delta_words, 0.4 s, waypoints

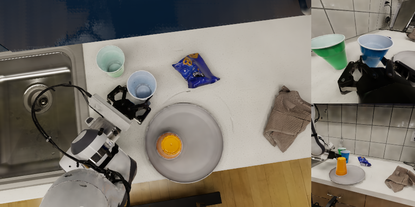R -45 859 201, 57 33 76, 80 0 -60, 70. Camera 907, 0 98 18, 100 0 0

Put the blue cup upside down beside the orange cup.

R left 5 up 42 away 2 tipnear 8 tipleft 6 open 1
